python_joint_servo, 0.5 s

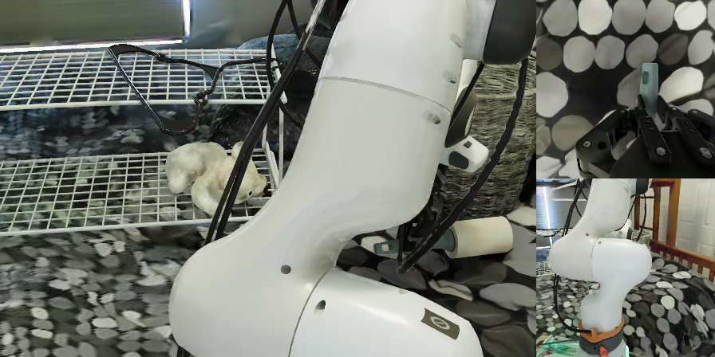R joints 5 33 9 -107 0 139 57, 603 166 377, -7 9 -99, 71 71 1, 23. Camera -400 -218 1081, 73 48 -49, 55 -83 0
arm.servo_j([0.093, 0.584, 0.154, -1.869, 0.006, 2.426, 0.995])
arm.gripper.move(0.023)

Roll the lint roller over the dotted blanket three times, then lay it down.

arm.servo_j([0.078, 0.561, 0.166, -1.874, 0.025, 2.381, 0.989])
arm.gripper.move(0.000)
